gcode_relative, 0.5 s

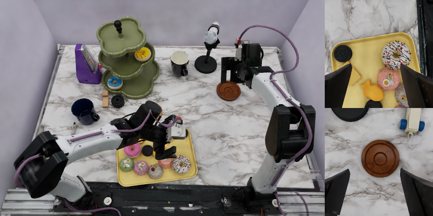R 477 -275 133, 71 4 -70, 6 -100 0, 86. L 184 -27 107, -1 -83 -56, -100 2 -2, 83. Camera -165 16 955, 51 0 -86, 1 -100 0

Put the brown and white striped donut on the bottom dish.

T2 G91 G1 X-23.6 Y-16.7 Z-11.1 A0.4 B-0.2 C-2.3 S84.3
